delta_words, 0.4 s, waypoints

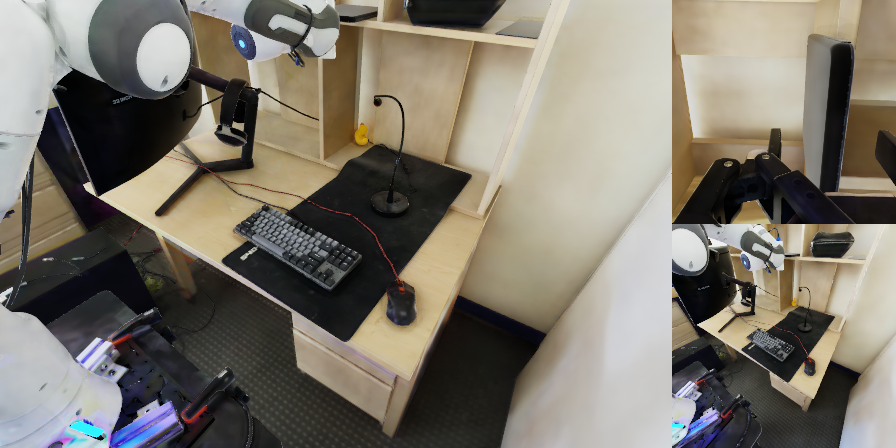R -10 131 1030, 50 -2 86, 2 100 2, 71. Camera 631, 0 63 77, 100 -1 0

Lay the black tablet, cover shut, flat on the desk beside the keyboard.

R right 12 down 4 away 17 tipnear 1 tipleft 1 open 1
